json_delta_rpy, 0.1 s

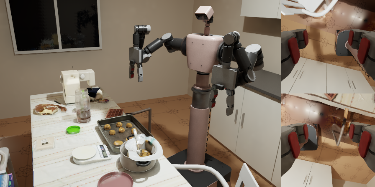R 340 -434 279, 0 -2 -100, -2 -100 2, 106. L 339 417 290, -1 -1 -100, -3 -100 1, 106. Base. Camera 1523 1207 885, -57 -75 -34, -80 60 0

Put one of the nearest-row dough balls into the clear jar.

{"base": {"forward": 4.6, "left": 1.9, "turn_left": 0.6}}
